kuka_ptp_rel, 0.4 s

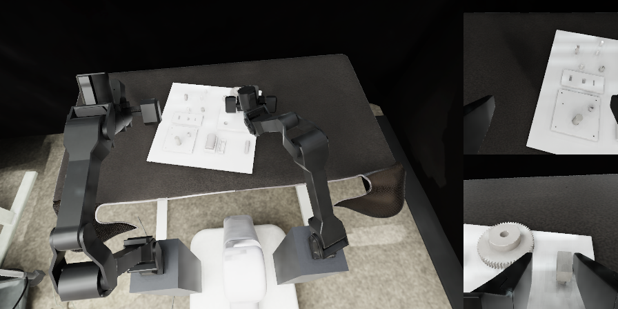R joints 21 131 76 27 24 12, 569 -104 54, 90 -8 -42, -9 -100 -1, 29. L joints 0 71 74 -44 0 0, 357 254 286, 75 1 -66, 1 -100 0, 86. Camera -116 7 841, 49 -2 -87, -9 -100 -2

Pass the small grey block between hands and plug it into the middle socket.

R: PTP_REL {A1 -0.54, A2 0.87, A3 0.72, A4 0.61, A5 0.51, A6 -0.31}
R: GRIP(31.0)
